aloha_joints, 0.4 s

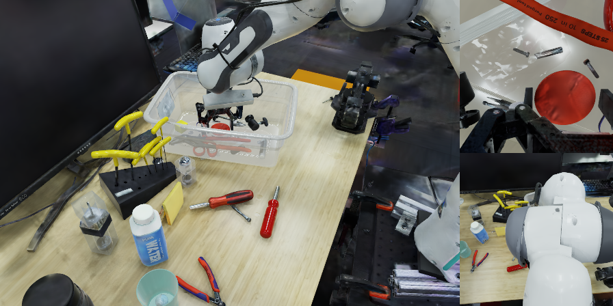R joints -14 43 -6 -98 9 141 31, 632 -229 8, 0 0 -100, 84 54 0, 71. Camera 294 579 690, 26 -70 -67, -94 -35 0
[-0.244, 0.751, -0.109, -1.708, 0.154, 2.469, 0.534, 0.81]

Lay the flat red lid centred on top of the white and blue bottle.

[-0.242, 0.744, -0.111, -1.715, 0.153, 2.463, 0.538, 0.81]
